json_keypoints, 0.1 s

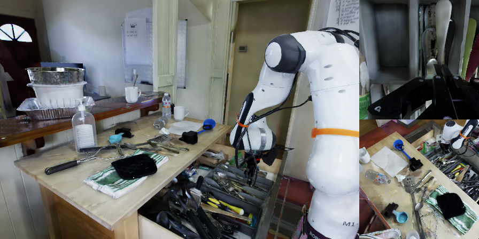R 338 -278 -135, -2 -1 -100, -10 99 -1, 6. Camera 15 626 464, 64 -71 -30, -74 -67 2
{"arm": {"points": [339.9, -276.7, -14.7, 338.8, -291.3, -134.6, 336.2, -265.1, -134.8]}}

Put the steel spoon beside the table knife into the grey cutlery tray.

{"arm": {"points": [347.5, -283.5, -16.5, 348.0, -294.0, -136.5, 345.8, -274.0, -136.5]}}
